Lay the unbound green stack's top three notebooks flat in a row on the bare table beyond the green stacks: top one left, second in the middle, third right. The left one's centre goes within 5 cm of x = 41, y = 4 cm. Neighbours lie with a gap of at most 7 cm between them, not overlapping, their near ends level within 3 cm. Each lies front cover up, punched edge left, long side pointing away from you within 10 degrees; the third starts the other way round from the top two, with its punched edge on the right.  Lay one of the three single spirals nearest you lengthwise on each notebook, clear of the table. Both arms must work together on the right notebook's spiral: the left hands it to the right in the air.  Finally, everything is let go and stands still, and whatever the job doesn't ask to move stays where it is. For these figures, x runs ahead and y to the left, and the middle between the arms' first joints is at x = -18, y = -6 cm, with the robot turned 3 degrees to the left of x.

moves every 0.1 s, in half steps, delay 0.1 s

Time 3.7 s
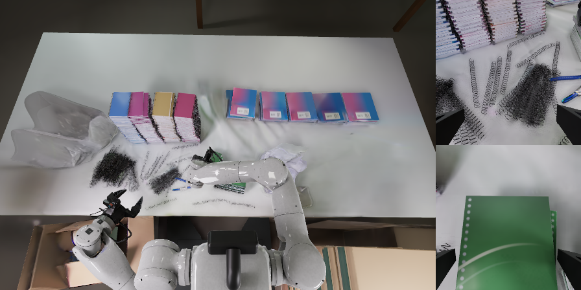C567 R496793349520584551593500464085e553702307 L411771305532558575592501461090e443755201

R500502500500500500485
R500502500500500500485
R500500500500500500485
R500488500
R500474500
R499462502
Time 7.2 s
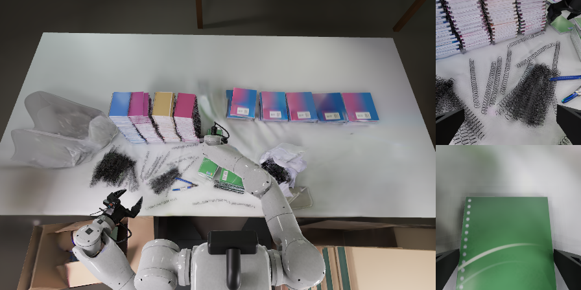C567 R501809389504584555600500493085e544717302 L411771305532558575592501461090e443755201

hold
R503500503
hold
R500482497
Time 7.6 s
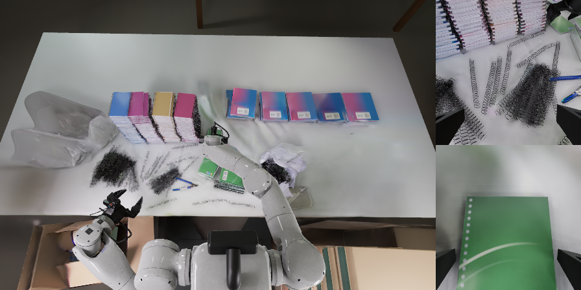C567 R501809389504584555600500493089e545716302 L411771305532558575592501461090e443755201

R499462494
R499430494
R498412490
R491400472499504502500
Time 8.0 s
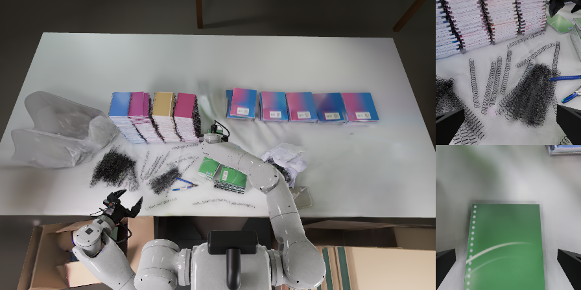C567 R501800387504584554600499494089e550709305 L411771305532558575592501461090e443755201

R489398453499508502500
R479430415497512503500
R477466389496518502500
R473490372493520502500e512500502
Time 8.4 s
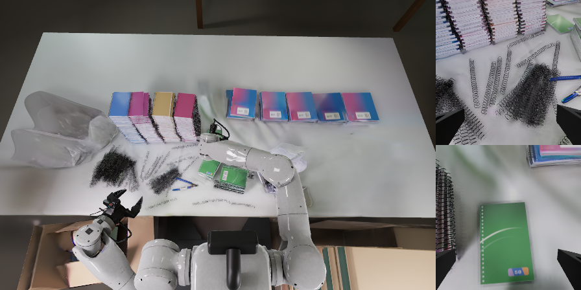C567 R500783375509584553599500484089e558696308 L411771305532558575592501461090e443755201

R472488376495520503500e500504500
R473492388495518503500
R477492399496516502500
R481494422496512502500
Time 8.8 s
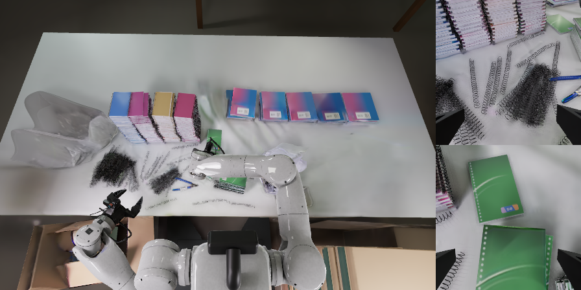C567 R496781351516586549595500468089e558696308 L411771305532558575592501461090e443755201

R484496443497506500500
R491496472
R493498489e493490499
R497498497
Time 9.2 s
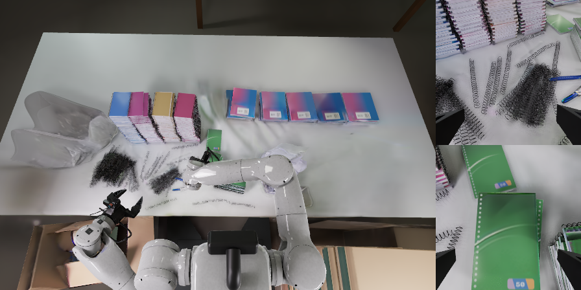C567 R493781342518586547593500464089e555695307 L411771305532558575592501461090e443755201

hold
hold
hold
R506514512
R511528524
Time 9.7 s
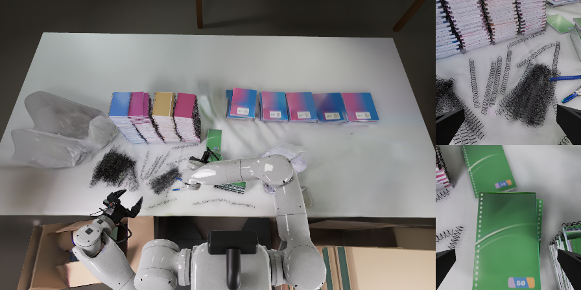C567 R493781342518586547593500464089e555695307 L411771305532558575592501461090e443755201

R518546532
R517556537
R514548521
R506534508
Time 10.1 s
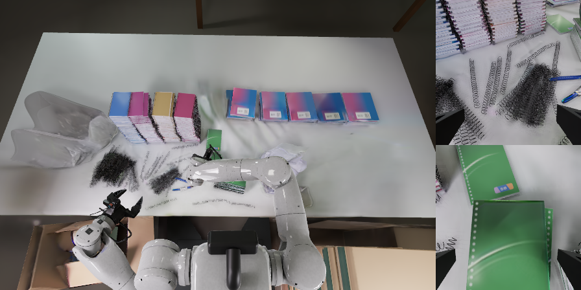C567 R496790348518586547593500464089e555699307 L411771305532558575592501461090e443755201

R500522500
R500518500
R498510499
hold
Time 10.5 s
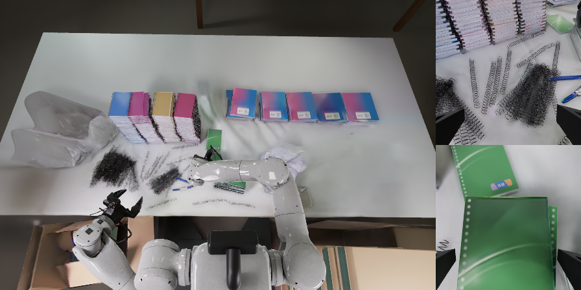C567 R496794349518587547593500463089e554702307 L411771305532558575592501461090e443755201

hold
hold
R500500500500500500475
R500500500500502500475
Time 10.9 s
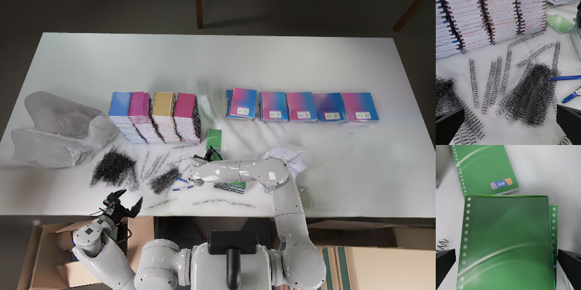C567 R496794349518587547593500463085e554702307 L411771305532558575592501461090e443755201

R500500500500502500486
R500500500500500500486
R500500500500500500486
R500488500
R500474500
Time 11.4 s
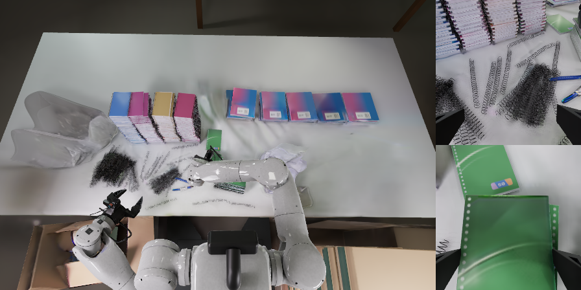C567 R496794349519586547593500463079e554702307 L411771305532558575592501461090e443755201

R499462502
R499456502
R499472502
R499490502
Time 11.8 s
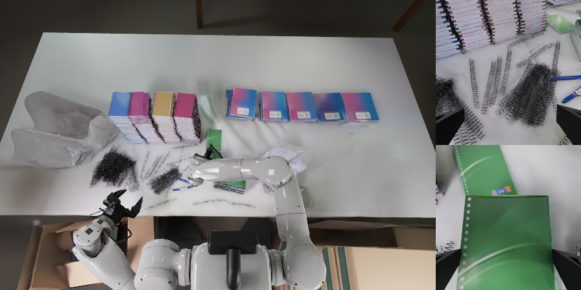C567 R496788349519586547593500463079e555699307 L411771305532558575592501461090e443755201

hold
hold
R508498519499496502490
R514498537500494500490
R527498571500492500490
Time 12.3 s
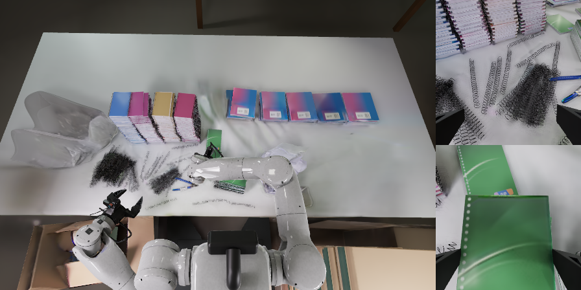C567 R497787351517587547594500465079e557698307 L411771305532558575592501461090e443755201

R534498592500486500490
R550500613503486500490
R552500620503482500490
R578512604503482500490
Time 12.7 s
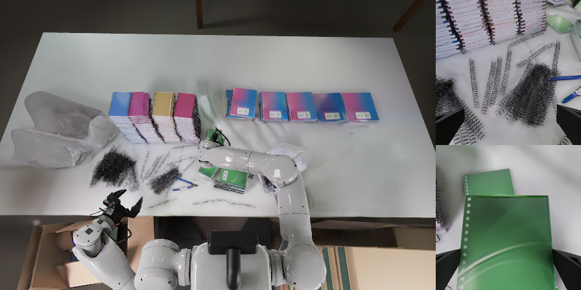C567 R503787370511587548597500478079e562699308 L411771305532558575592501461090e443755201

R600522586503482500490e561516498
R604550556500484497490e559528494
R591570538500488500490
R554580516500492500490
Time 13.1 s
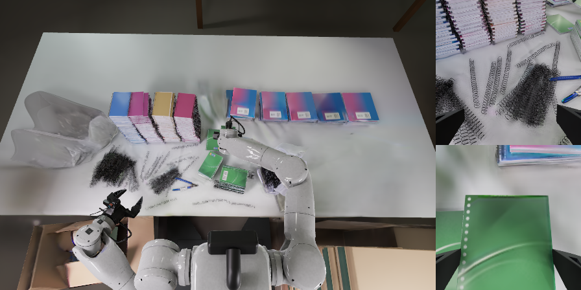C567 R520794386504586550600500492079e570702307 L411771305532558575592501461090e443755201

R529576506
R503552500
R500532500
R500518503
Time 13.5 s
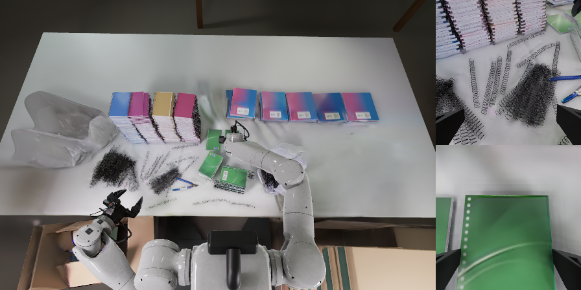C567 R526807387503587550600500494079e570709306 L411771305532558575592501461090e443755201

R502516501
R499508502
hold
hold
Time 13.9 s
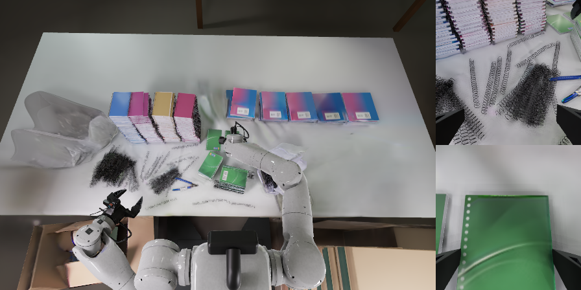C567 R526809387503587550600500494079e569711306 L411771305532558575592501461090e442754201

hold
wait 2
R500500500500500500514 L501512493496512502500
R500500500500500500512 L502522488493522502500
R500500500500500500508 L499540479491538505500e421456482
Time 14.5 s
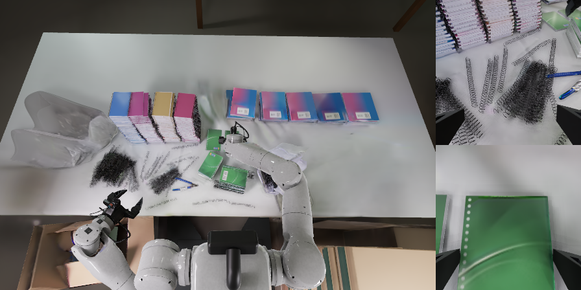C567 R526809387503586550600500494085e569711306 L411772304536559573590501455090e439753201

L501552470488550508500e400440486
L497568459481558513460
L500570459480564515460
R498480499 L498564465485560516460e402428526
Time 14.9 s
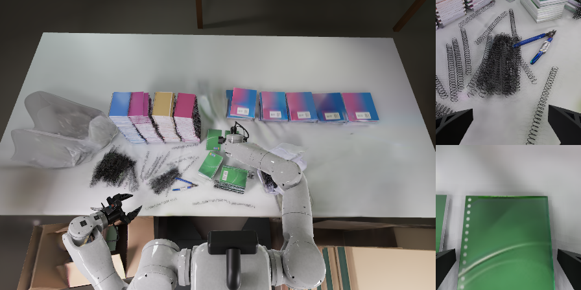C567 R526809387503586550600500494089e570710306 L412783298555567550566502425066e422744201

R500458497 L498560465487556516478e415430529
R501422496 L497548469490542512491
R501400493 L496534479492530509500
R493380487499502502500 L499516492496514505500e468462510
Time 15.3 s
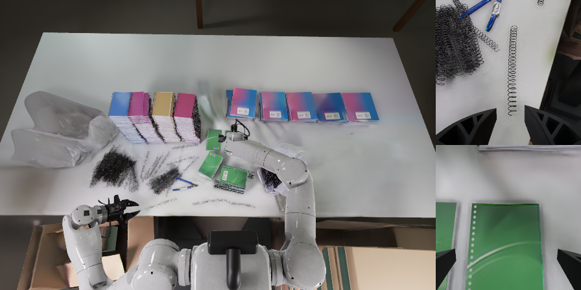C567 R526799386504586550600499494089e573704306 L412794292561576524535501406035e407733207

R489374478496502502500 L500504500e470456502
R458416447486514504500 L498504490
R433462417475528505500 L501504493
R410498396469530506500e452528508 Le483468502
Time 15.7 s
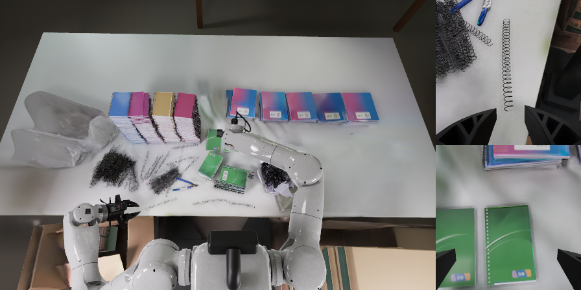C567 R522779378507590543599500484089e576694306 L411795291561577521532500405035e403727208

R410508398470532509500e451544506 Le477458502
R415516402471530513500 L498504490
R424510415476528511500
R445508435481520508500 Le479460506
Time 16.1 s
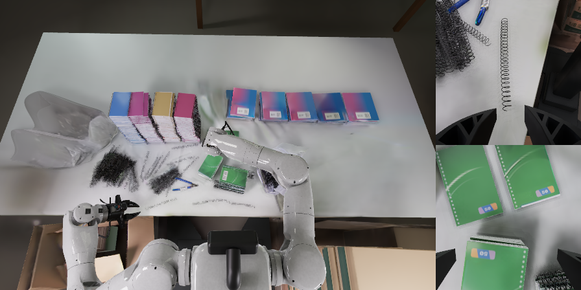C567 R505781357509597521592500461089e567700308 L411795291561577520531500405035e401722208

R458506453487514507500e487538497 Le475450508
R481502476493508505500e497532497 L499502494
R490500490
R500496500 L502498504
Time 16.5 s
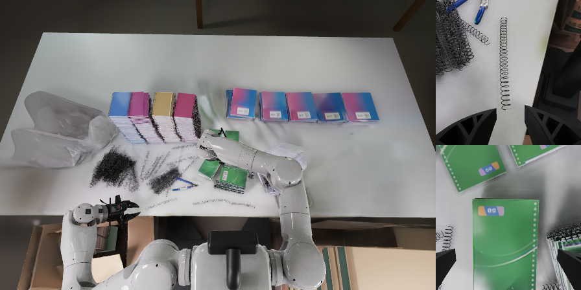C567 R498783349507599512588500453089e564705307 L411796290561577520531500405035e399718208

L502498504
hold
hold
hold
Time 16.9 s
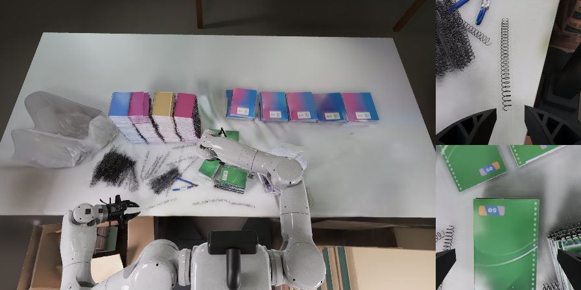C567 R498783349506599512588500453089e564705307 L411795291561577520532500405035e398717208

hold
hold
R500514503492500504500
R501528506482500509500
R502548507478504511500
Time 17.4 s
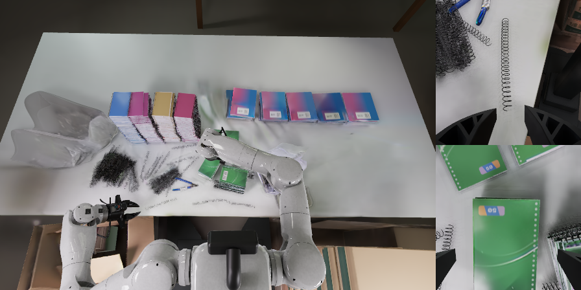C567 R498784349505600508589500454089e564706307 L411795291561577521532500405035e398717208

R501558508480504512500e479558488
R499548504487502507500e484554487
R497534497495502503500
R494518498
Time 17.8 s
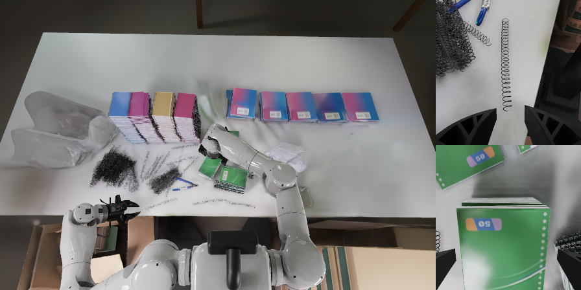C567 R499794351499600497588500452089e561715305 L411795291561577521532500405035e398717208

R497516497
R498510499
R500506497e495512496
Re497510497
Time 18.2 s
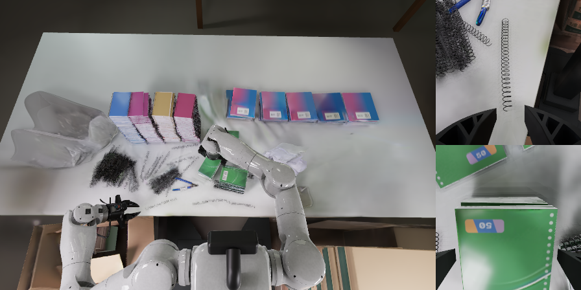C567 R499796351499600498588500452089e561716305 L411795291561577521532500405035e398717208

R495502496
hold
hold
R498500499500500500475
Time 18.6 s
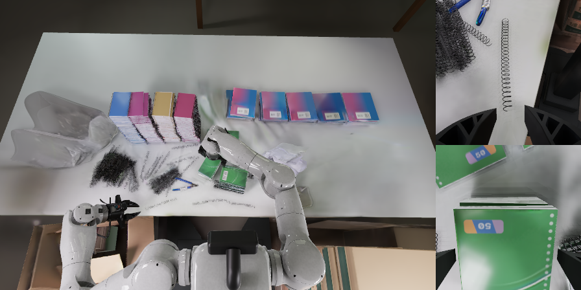C567 R499796351498600498588500452089e560717304 L411795291561577521532500405035e398717208

R498500499500500500475
R500500500500500500487
R500500500500500500487
R500500500500500500487
R500476500
R500452500
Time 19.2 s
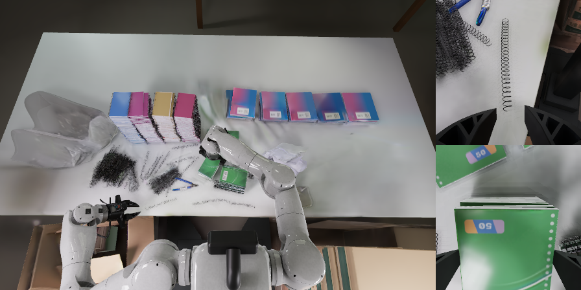C567 R499796350499600497588500453078e561717305 L411795291561577521532500405035e398717208

R500432503
R500426503
R500454503
R500486503
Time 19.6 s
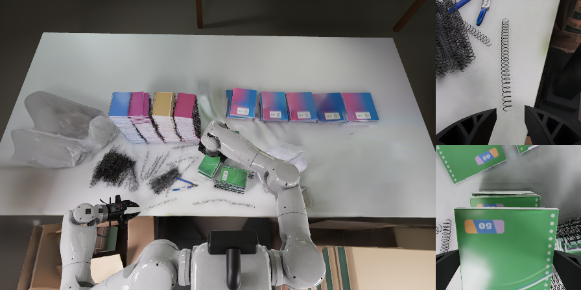C567 R498783350498600497588500453078e563712306 L411795291561577521532500405035e398717208

hold
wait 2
R509494508501486496490 L513508506
R517490514505472491490 L528516513500498500500
R527480527513452487490 L547526518498496499500
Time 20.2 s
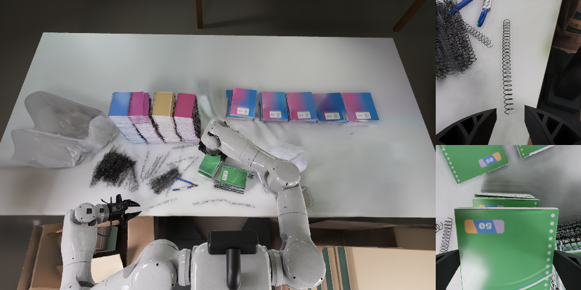C567 R500782351500600498591499459078e563711306 L413796292561577521532500405035e398717209

R535476536517436485490 L559532525500496500500e494500513
R541470544524426486490 L549542519e493502518
R546468545529416487490 L532548508498500499500
R548472542521414486490e558446501 L512538504
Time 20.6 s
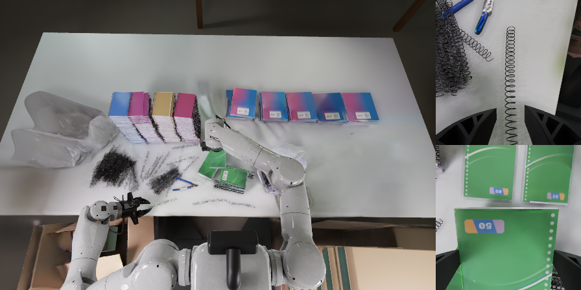C567 R507777359507599515599492509078e567705307 L423804296560576523535500406035e397718211

R549478538515414484490e552450499 L503524503
R557488538511418473490 L497518503
R552500532505422468490 L497516500
R564496539512412460490e472370487 L497508500
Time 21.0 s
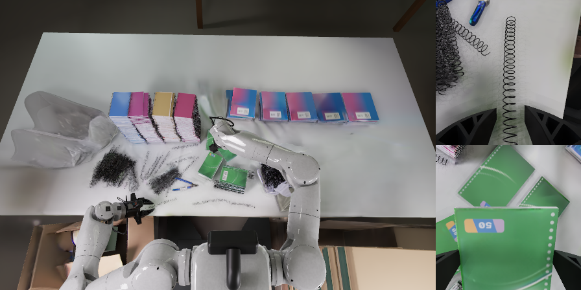C567 R513773366503596529578480560078e575693307 L424809296561576523535500406035e397719213

R578498540514402455490e484390482
R586502537508394455490e486400479 L497502500499500502465
R591508528500388456490e485414477 L497502500499500502465
R594512520489388453490e480434481 L499502502499500502481
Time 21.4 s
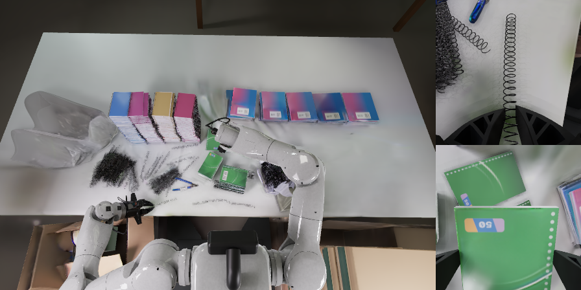C567 R519773374501592539535463586078e571677305 L424809296561576523535500406015e397719214

R597516514482396452490e474458487 L500502500500498500490
R586516518485410455490 L498502499500500500490
R566512523493422464490 L498502499500500500490
R550526515489418478490 L498482499
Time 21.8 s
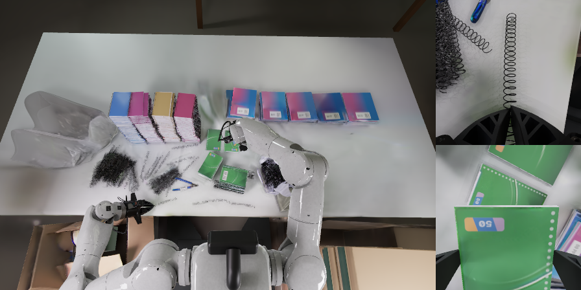C567 R534777377502595531458472586078e567670303 L424809297560576523535500406011e397719214

R550540512482416488490 L501462498
R556550510476418488490 L503444500
R555552511476418488490 L501440498
R548568514480426486490 L501464498
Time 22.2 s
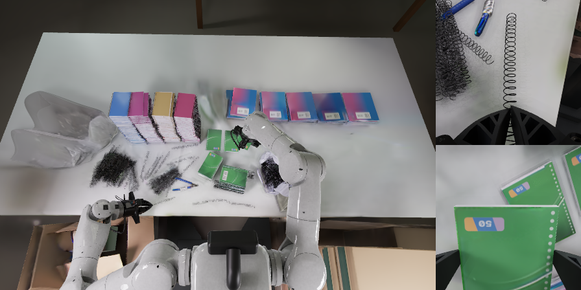C567 R543785378495599515411489544078e567678305 L424801297560577522535500406011e397718211

R544582513483432483490 L503490500
R523586506490460490490
R509578508499488494490
R502554501
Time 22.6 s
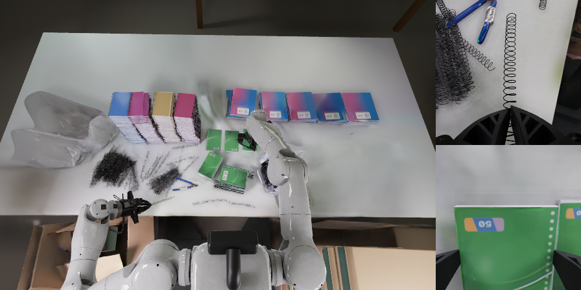C567 R550801379500600503400499507078e563697308 L424798297560577523535500406011e398717210

R500534503
R501518506
R500516503
R502508501
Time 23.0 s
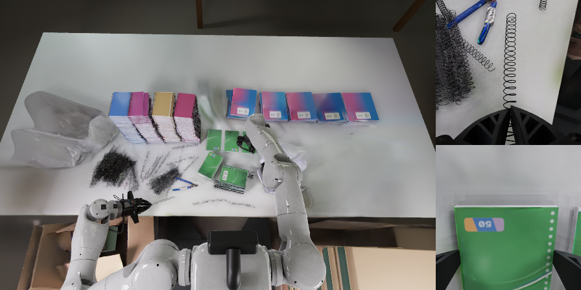C567 R550809379500600503400500506078e561706307 L424798297560577523535500406011e398717210

hold
hold
hold
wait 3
R499498502500500500514 L514488509
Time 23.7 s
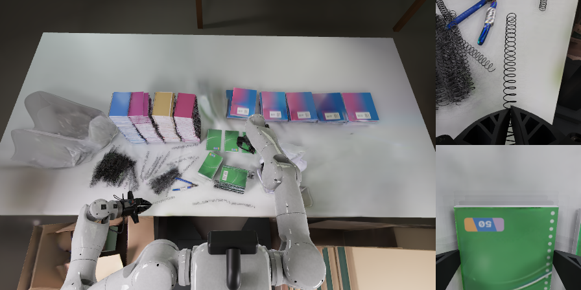C567 R550809379501600503400500506078e560707307 L424798297560576523535500406011e397717210

R499500502500500500513 L527476517500504500490
R500500500500500500509 L546456532502508501490
R500502497 L559442545502510501490
L573428557503514500490
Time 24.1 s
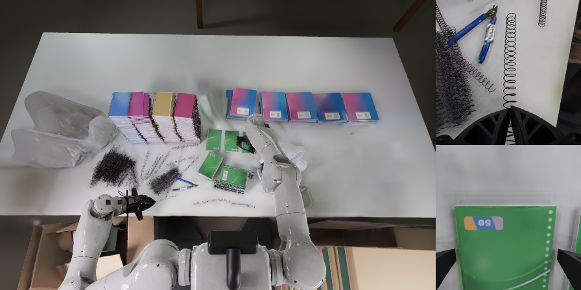C567 R550809380501600503400500506089e560707307 L431793300561577520533499406011e396715213

L580422560502514501490
R500480497500504500500 L588428564503516503490
R499462494500506500500 L591436566504518501490
R499428494500510503500 L593458566503518503490
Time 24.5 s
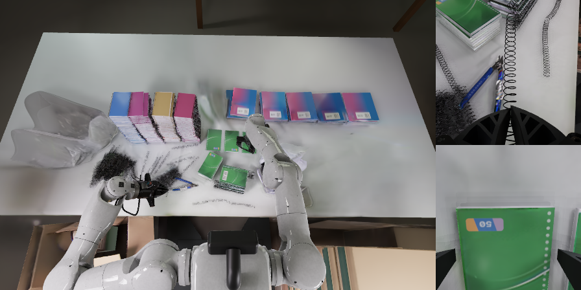C567 R550807379501600503400501507089e561704307 L449778312563576515525499403011e391708227

R498450493499508502500 L553482543502512504490
R499438494500508500500 L548494536500514510490
R495410483499514502500 L580492560500514503490
R496372489502520501500 L599498560498520506490
